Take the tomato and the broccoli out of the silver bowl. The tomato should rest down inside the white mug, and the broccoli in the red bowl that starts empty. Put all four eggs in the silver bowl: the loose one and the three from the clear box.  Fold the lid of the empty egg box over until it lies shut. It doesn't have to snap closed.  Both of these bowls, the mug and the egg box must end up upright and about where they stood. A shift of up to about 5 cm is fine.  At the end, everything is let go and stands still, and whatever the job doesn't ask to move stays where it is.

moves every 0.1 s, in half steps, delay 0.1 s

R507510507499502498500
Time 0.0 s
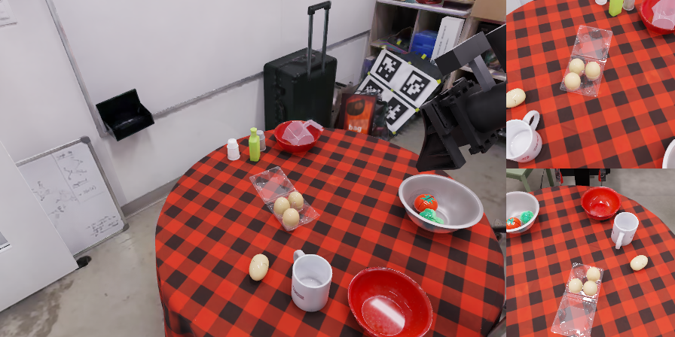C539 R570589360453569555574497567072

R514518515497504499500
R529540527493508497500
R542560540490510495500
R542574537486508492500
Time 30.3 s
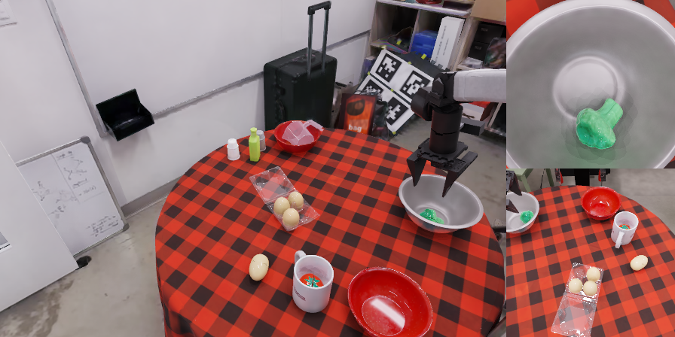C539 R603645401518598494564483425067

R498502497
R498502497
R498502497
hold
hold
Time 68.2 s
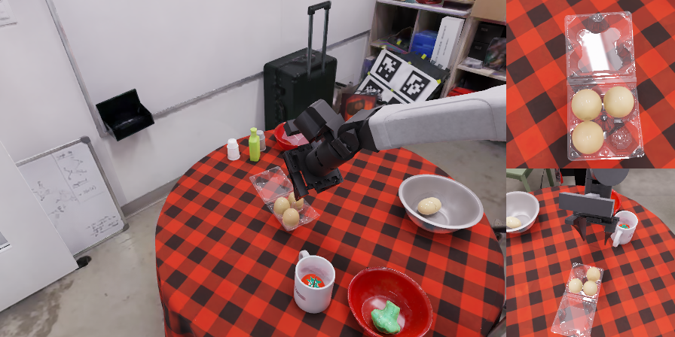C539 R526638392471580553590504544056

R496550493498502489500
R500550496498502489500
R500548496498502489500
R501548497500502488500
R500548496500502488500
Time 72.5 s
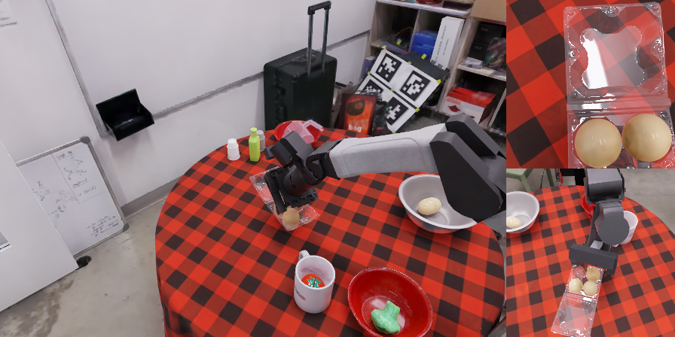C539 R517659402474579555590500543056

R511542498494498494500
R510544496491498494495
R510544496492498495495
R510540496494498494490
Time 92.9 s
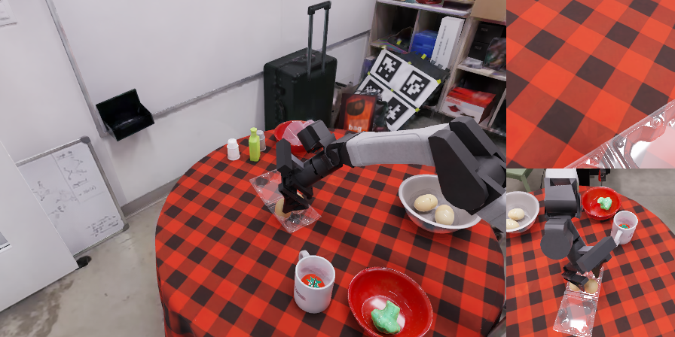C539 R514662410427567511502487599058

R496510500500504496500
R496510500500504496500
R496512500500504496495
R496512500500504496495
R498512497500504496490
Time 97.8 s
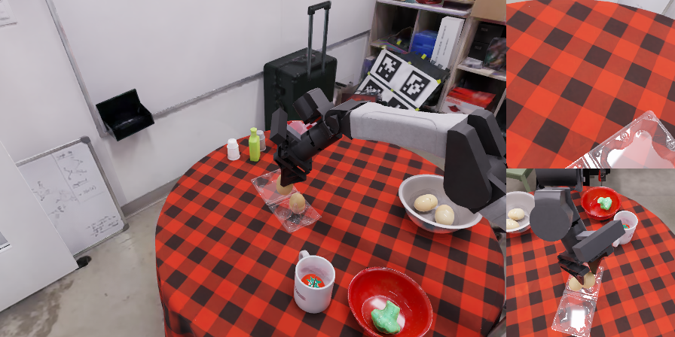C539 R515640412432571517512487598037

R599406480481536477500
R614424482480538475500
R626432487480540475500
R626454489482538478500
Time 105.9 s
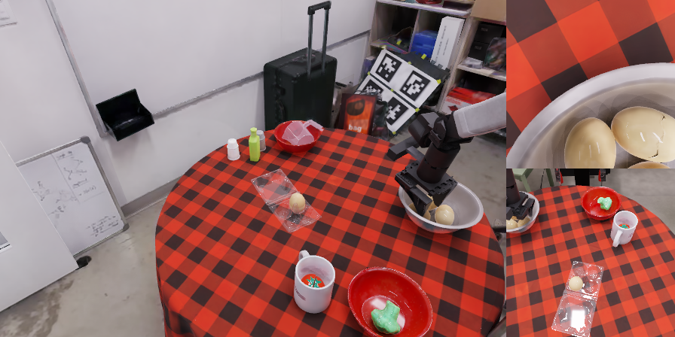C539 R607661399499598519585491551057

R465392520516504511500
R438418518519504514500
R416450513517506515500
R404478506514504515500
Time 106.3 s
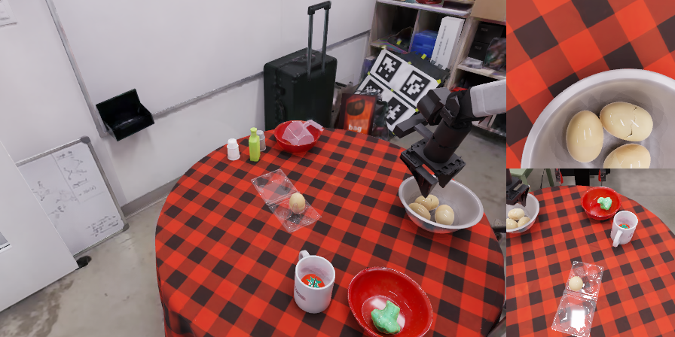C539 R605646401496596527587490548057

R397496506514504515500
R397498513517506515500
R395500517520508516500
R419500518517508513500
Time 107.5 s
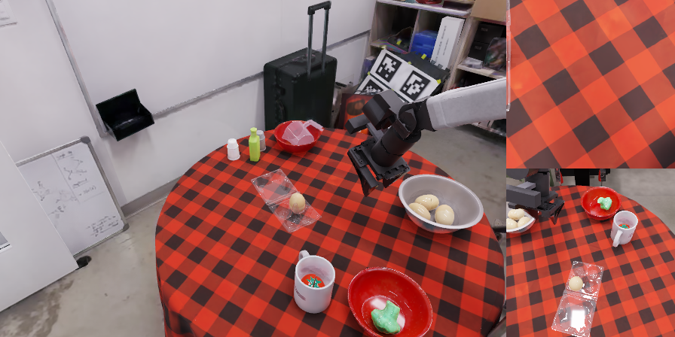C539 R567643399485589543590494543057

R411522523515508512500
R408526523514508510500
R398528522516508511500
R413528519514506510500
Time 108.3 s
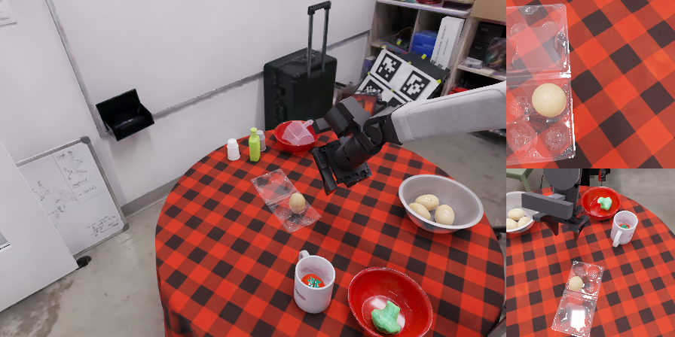C539 R545642401480582554592496539057

R436528512510504508500
R446530513507504507500
R455532514506504506500
R455532514506504506500
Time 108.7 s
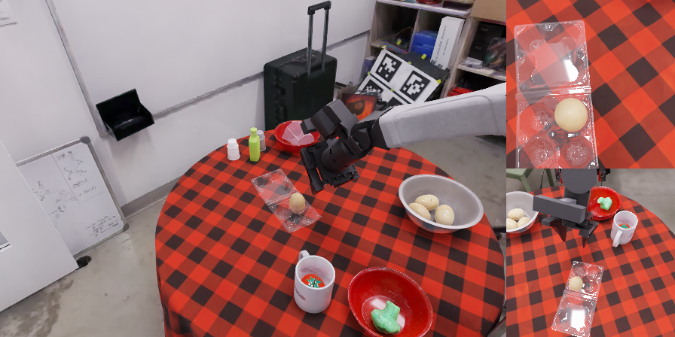C539 R537642401478579558593498538057

R456532513505504504500
R457532511505502504500
R456532509505502504500
R461532506
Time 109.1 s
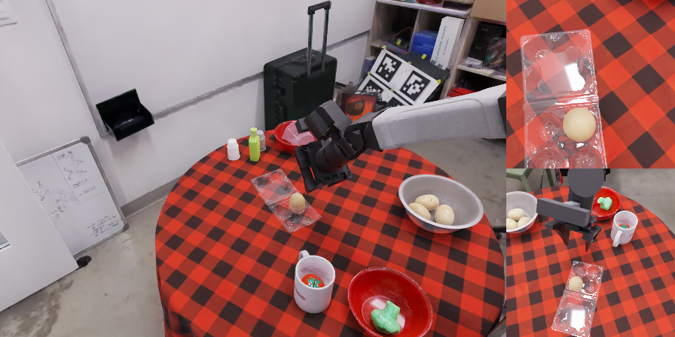C539 R534642402478577560593498536057

R465534508
R472534508
R478534507
R480536506
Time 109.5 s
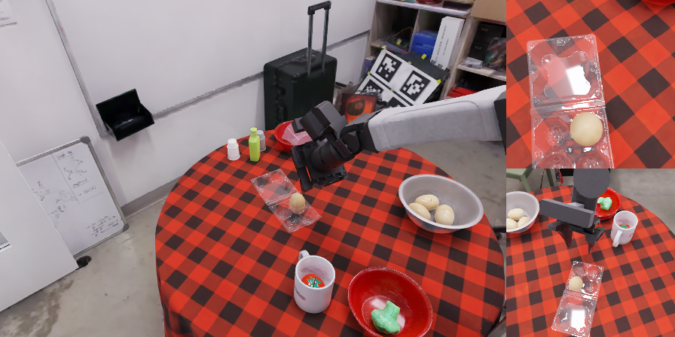C539 R532641402478576561593499536057

R480536506
R480536506
R483532503
R488522500
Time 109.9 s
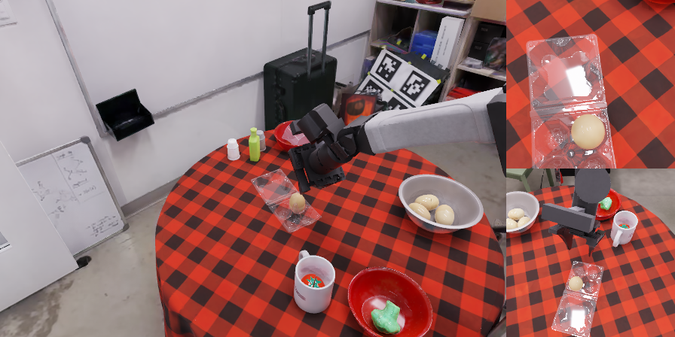C539 R531644402478577561594499535057

R492506503
R493494507
R494490509
R498494504
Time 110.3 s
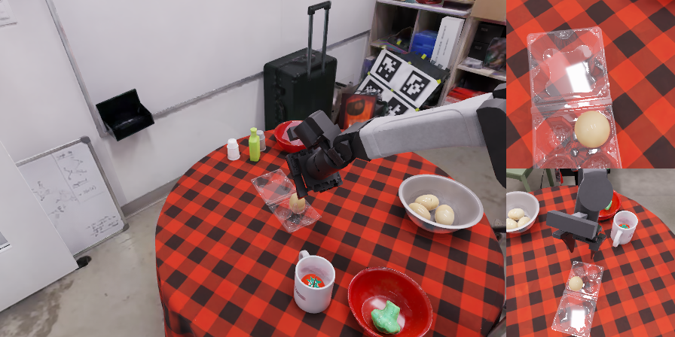C539 R529646402478577560593499536057

hold
R505504497
R505504497
R505504497
R505504497
R505504497
R505504497
R505504497
R505504497
R505504497
R505504497
R505504497
R505504497
R504504495
R502514503
R499522510
R494544528
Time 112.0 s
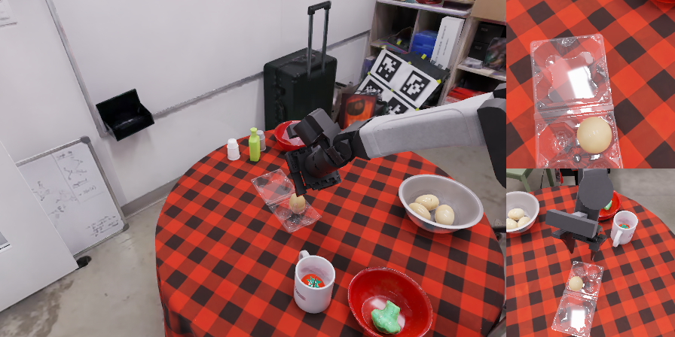C539 R529646403477576561593499536057

R488566545
R483552544
R483542548
R482526554506498506500
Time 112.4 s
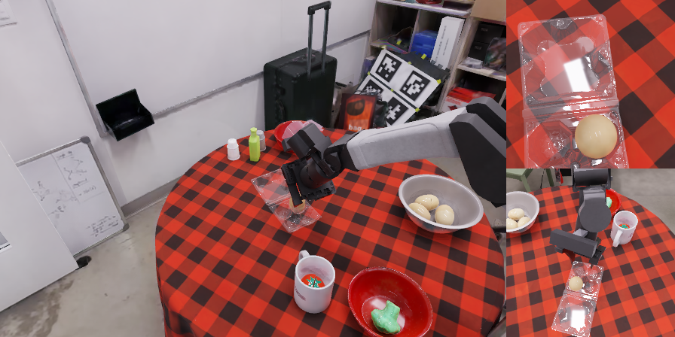C539 R528657405480578559594497535057

R476518560507498507500
R482512547506496506500
R487514539505496504500
R488514534502494503500
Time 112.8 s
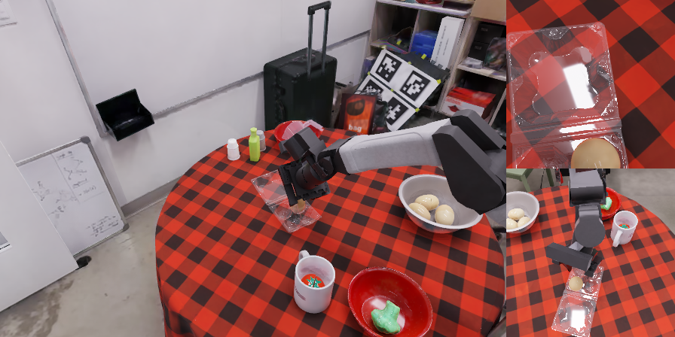C539 R526662411480577560594498534057

R485512533503494505500
R488512529502496503500
R492508521
R494506520
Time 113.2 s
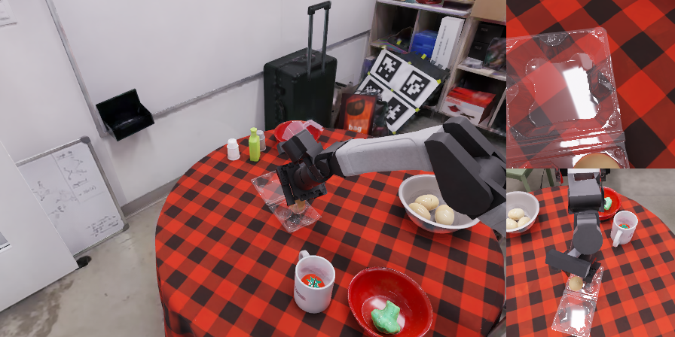C539 R524664414479576562594498534057

R496506517
R498506515
R500504512
R503504508
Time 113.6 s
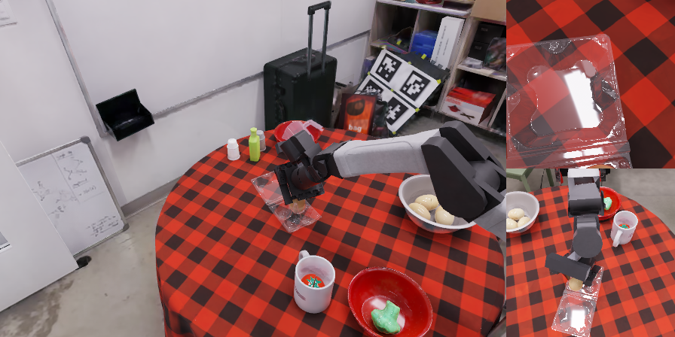C539 R523665416479575562594499534057

R503502508497494499500
R503502508497494499495
R503502508497494499495
R503502505498496501490
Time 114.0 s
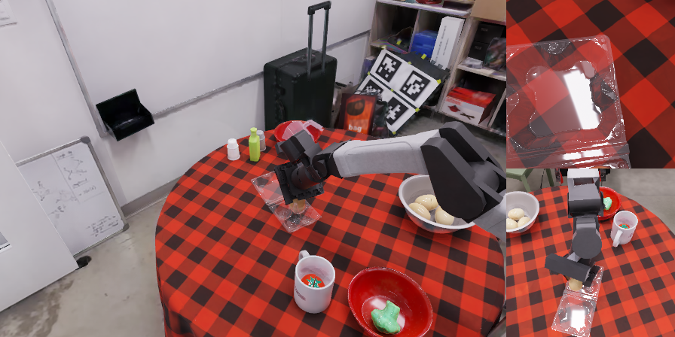C539 R523665416479575562594498534052

R503504501498496501490
R499504498498498501490
R498504497498498501490
R498504497498500501495
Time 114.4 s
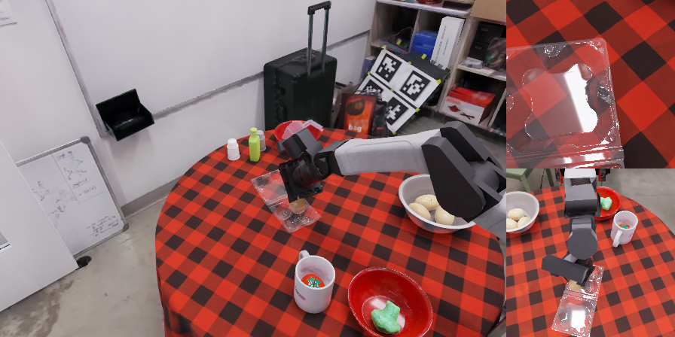C539 R524665417478575562593498536040

R498504497498500501495
R498496497498500501495
R498488497498500501505
R498490497
R498490497
R498490497
R498490497
R498490497
R498490497
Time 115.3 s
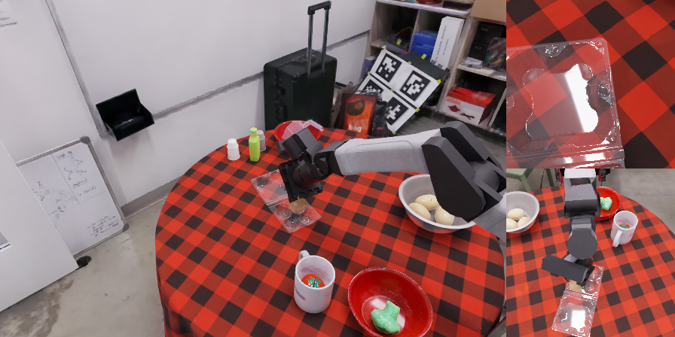C539 R524665417477576562593499536039

R499490498
R499490498
R500492500
R500490500
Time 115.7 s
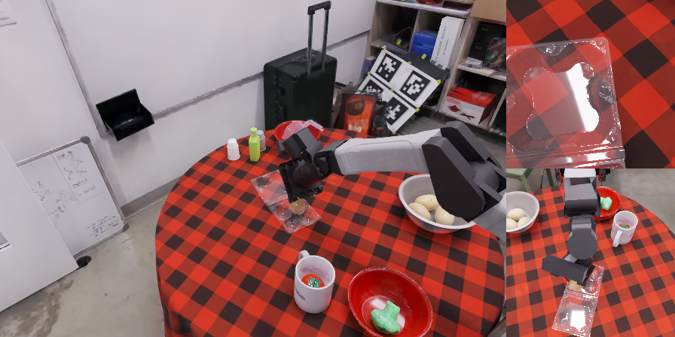C539 R524665417477576561593499536039

R500492500
R500492500
R500492500
R500492500
R501492502
R501492502
R501492502
R500492500
R500494500
R498494501
R499494503
R498494504
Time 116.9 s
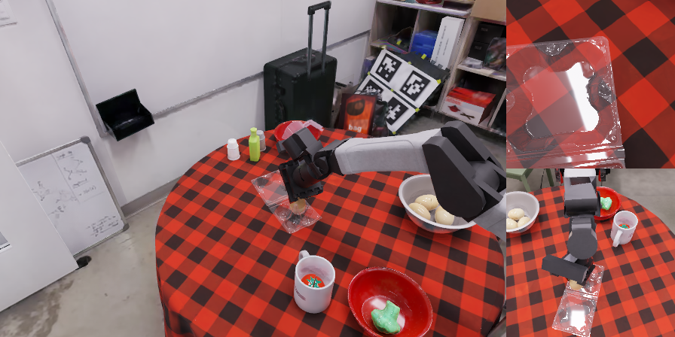C539 R524665416478577560593499536039

R498494504
R497494502
R497494502
R497486502
R498476504
R496448505
R494422506500502500500
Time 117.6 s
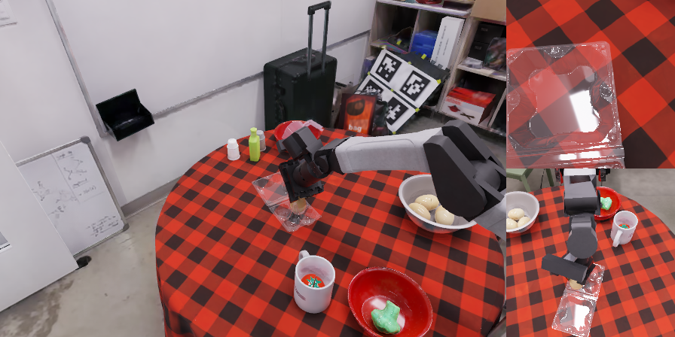C539 R524664416478577560593499536039

R495390508500504500500
R494364513499506503500
R522374505497508502500
R551400491494508499500
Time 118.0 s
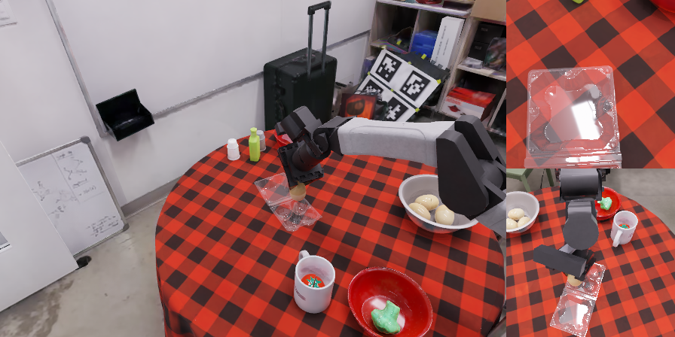C539 R523649417478577560594499535039

R586454479490510495500
R602494478487510494500
R601518484490508495500
R584518494496506500500
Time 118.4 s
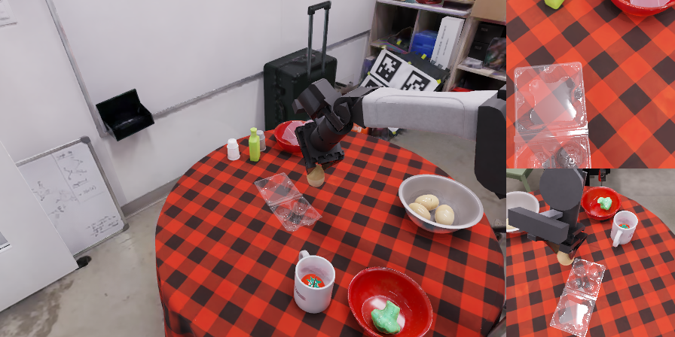C539 R537638412484581556595498530039

R571506500500504504500
R561490507505504508500
R532480517511500510500
R536480520511500510500
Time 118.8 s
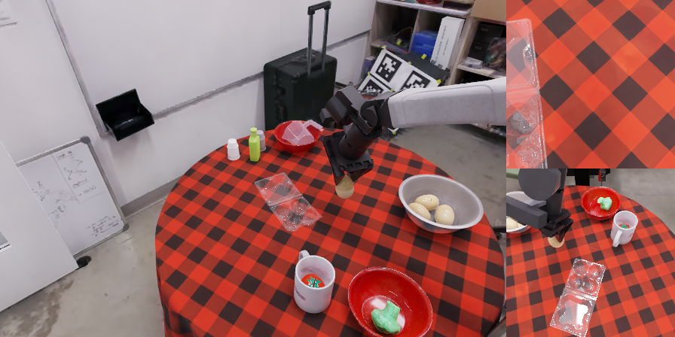C539 R553641406490586550597497525039

R544488517510498508500
R564498504506500506500
R550500511507500503500
R549496514507500503500
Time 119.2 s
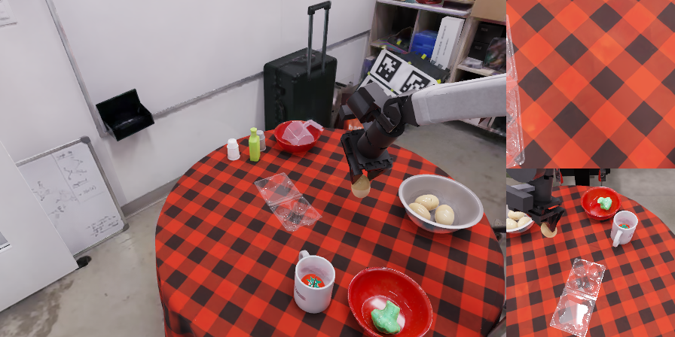C539 R563639404490587549598498522039

R549494514508498505500
R566496503505498504500
R550496508507498503500
R553498514507498503500
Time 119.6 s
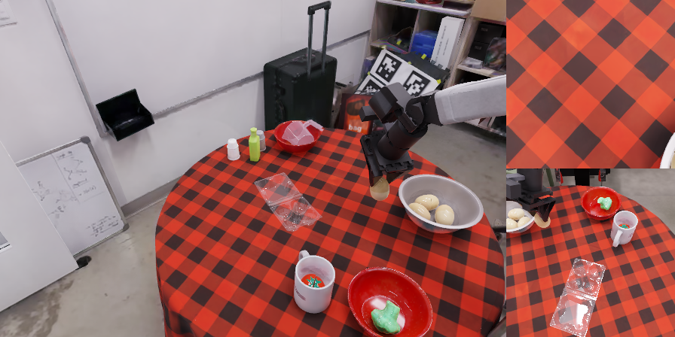C539 R573639402492588547598499519039

R555500512507498503500
R568504502504498502500
R550502508506498501500
R552504512506498501500
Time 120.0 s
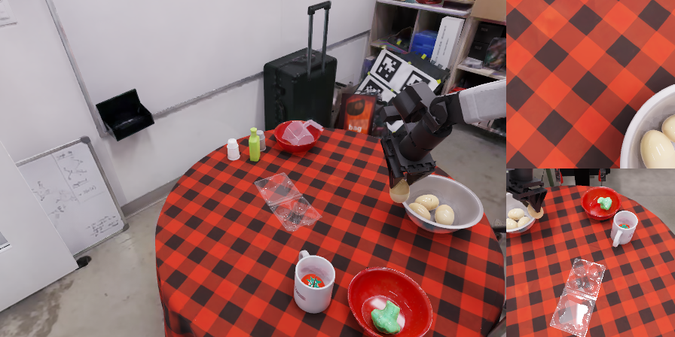C539 R584639399493589546599499517039

R556506510506496501500
R569512501504498500500
R554508506506498501500
R556514510506498501500
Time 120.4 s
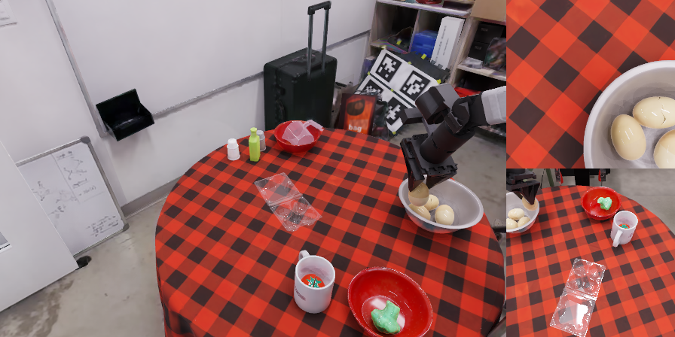C539 R595640396495590544599499514039

R555518512506496501500
R564524507504496500500
R564544507503498498500
R556560510504498500500
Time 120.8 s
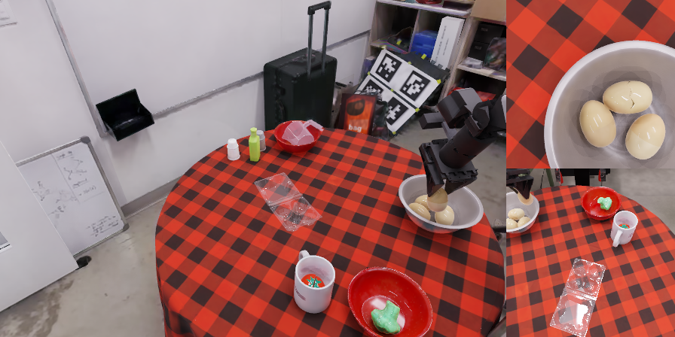C539 R605643394496591541599499511039

R531552516506496498500
R514560522507494500500
R503568527507494500500
R501580523504496500500
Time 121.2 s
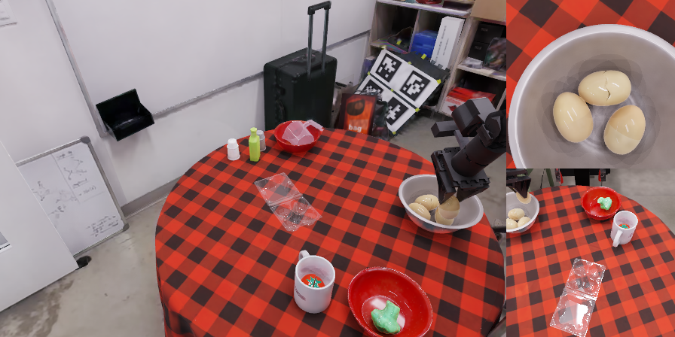C539 R611648393497591542600499510039

R502580515
R503572512
R502560515
R502556518
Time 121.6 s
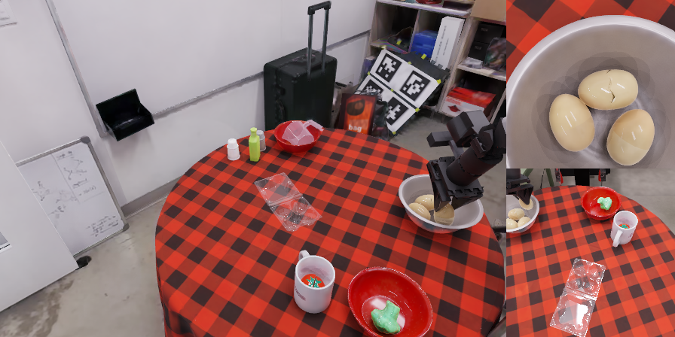C539 R611655393496591542599499510039

R502556515
R504552510
R504550507
R504548507
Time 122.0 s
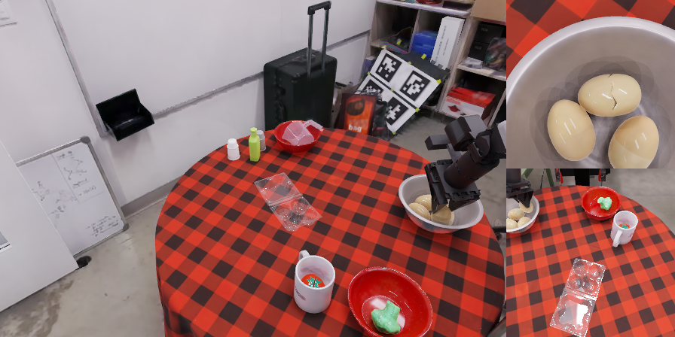C539 R611657394496590543599499510039

R504546507
R503544505
R505540504499496498519
R505538504499496498519
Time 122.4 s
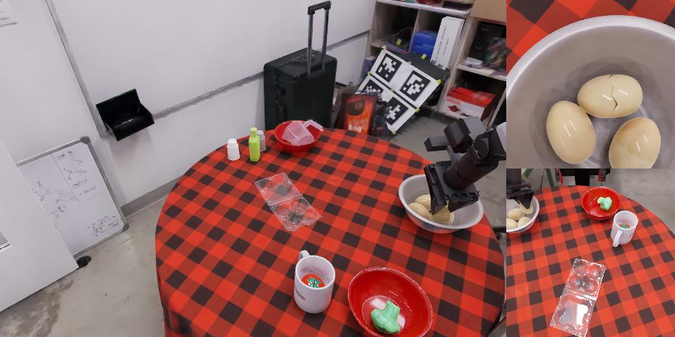C539 R611658395496590544599499510041

R505538504499496498514
R505540504
R504536500
R504522500
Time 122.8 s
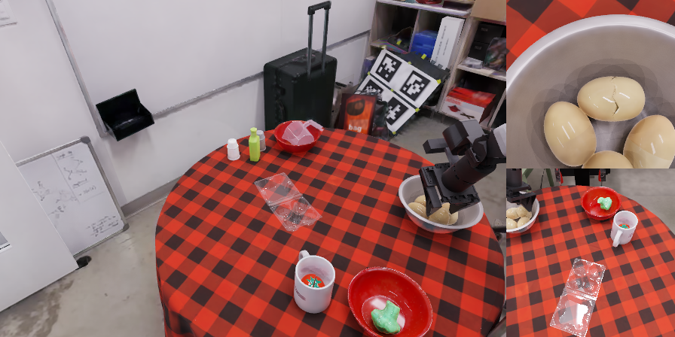C539 R611661395496590543599499511057

R501508502
R500498507
R499492506
R498488501
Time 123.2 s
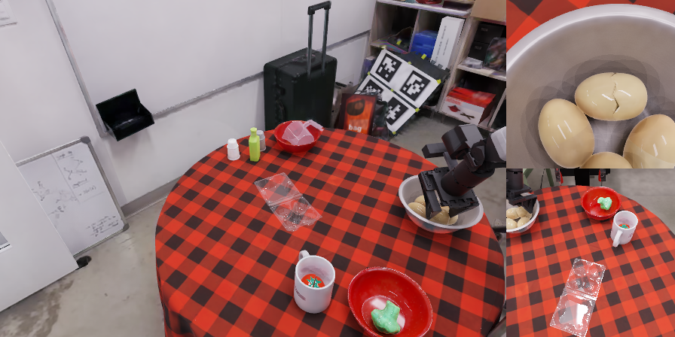C539 R611663395496590543599499512057

R498490501
R498490501
R498490501
R498490501
R498490501
R500490500
R500490500
R498490501
R500490500
R498490501
R498490504
R498490508
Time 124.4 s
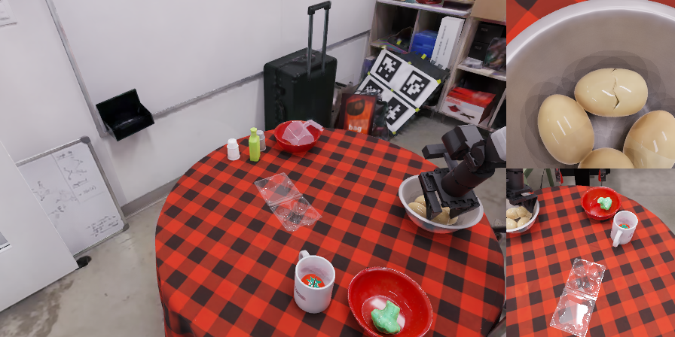C539 R611664394496591542599499512057

R498490508
R498490508
R499492506
R498496504
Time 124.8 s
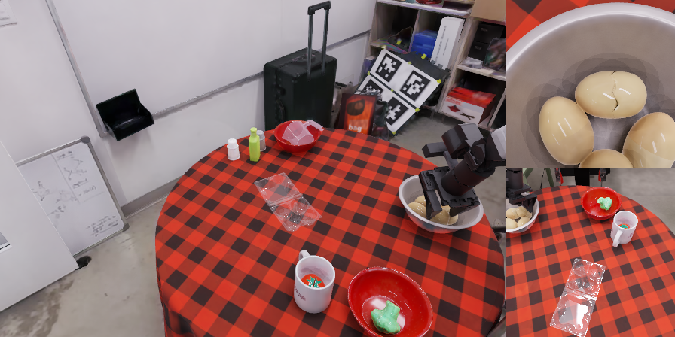C539 R611662395496590542599499512057

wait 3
R500492500
R500482500
R497452502
R493428504503498501500
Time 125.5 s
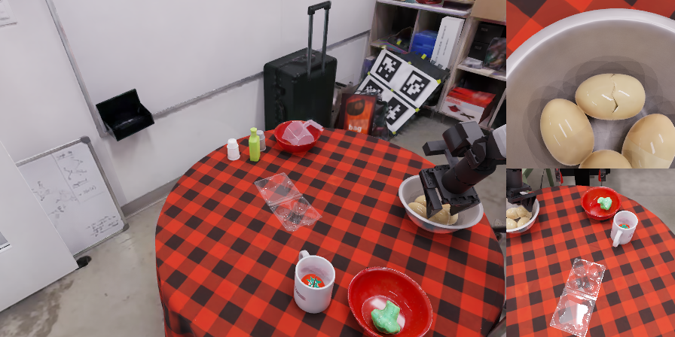C539 R611661395496590543599499512057

R469416508506494501495
R448420504507490503495
R423450499504488502490
R408478489501486502490
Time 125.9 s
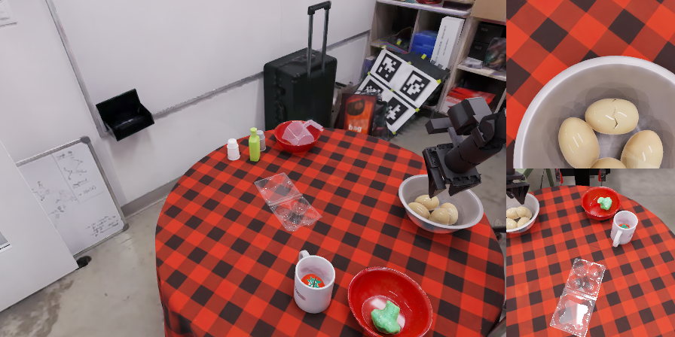C539 R607646399493587549599499515049

R407496488501490502490
R440504488
R443506496502498499500
R439506505504498500500
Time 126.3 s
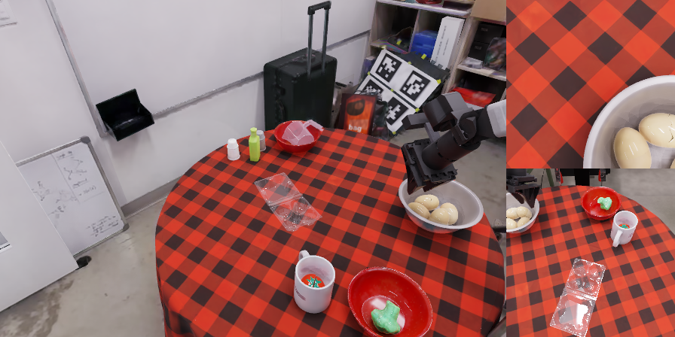C539 R593643398486585550597502523039

R423506509506496498500
R438514506
R438524506503498498500
R439536505504500495500
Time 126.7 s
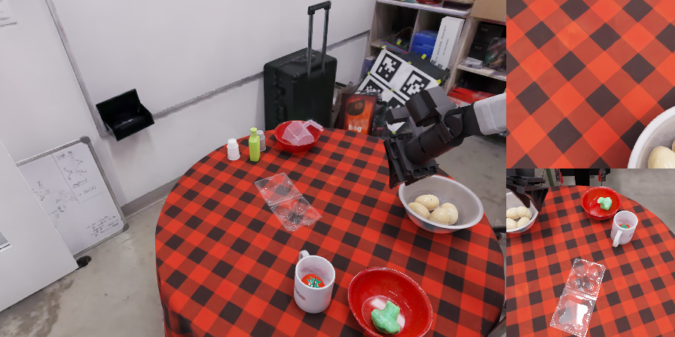C539 R581639399481582554596504529039

R427540508504498495500
R437536509504498495500
R434530516508498497500
R433528521511500498500
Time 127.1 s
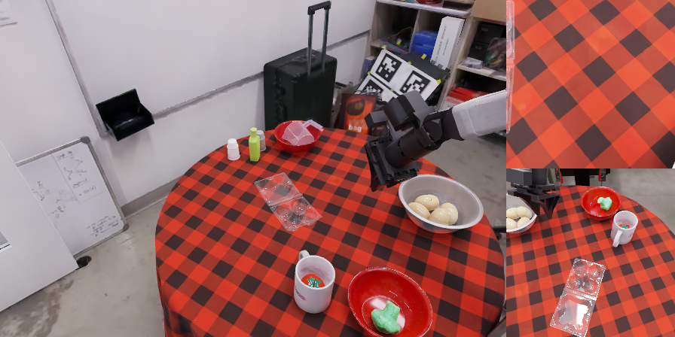C539 R570640399478582553594503533039

R420530522511500498500
R434532516508500497500
R433534514508498497500
R433536514510500496500
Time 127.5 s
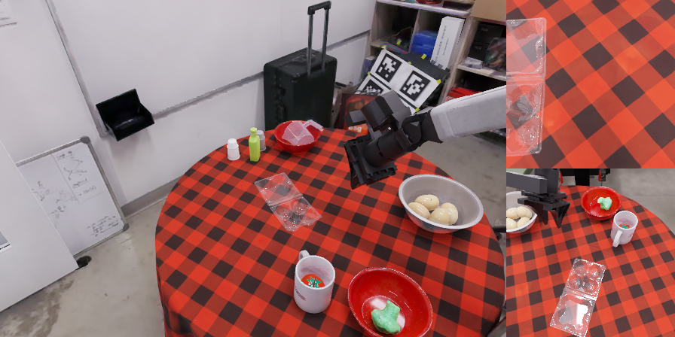C539 R558639400475579556593503537039

R420540520511498498500
R436540514510500496500
R434546511508498497500
R433550514510498496500
